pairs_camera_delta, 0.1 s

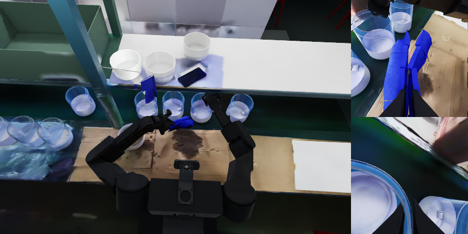R 238 -133 1329, 18 -16 97, 85 -47 -23, 11. L -9 43 1133, 79 5 61, 38 74 -56, 7. Camera 1254, 2 -53 -85

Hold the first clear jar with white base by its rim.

R: position x=+17 y=-20 z=+6 rotation rx=+1.4 ry=+1.1 rz=+2.8 grip=-11 | L: position x=-8 y=-8 z=+23 rotation rx=+1.1 ry=+1.7 rz=+6.0 grip=-7
